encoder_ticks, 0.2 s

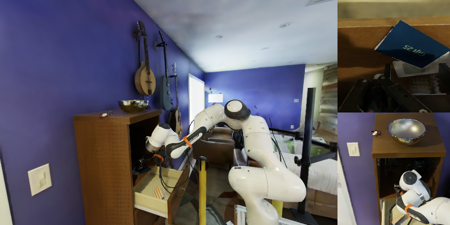R joints 96 -39 -99 -124 -68 152 37, 661 -47 239, 56 5 -83, -6 100 3, 70. Camera 113 620 695, 43 -89 -12, -90 -43 -4
3137,1600,925,638,1272,3772,2474,70

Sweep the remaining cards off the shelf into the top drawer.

3174,1565,890,676,1236,3837,2403,41
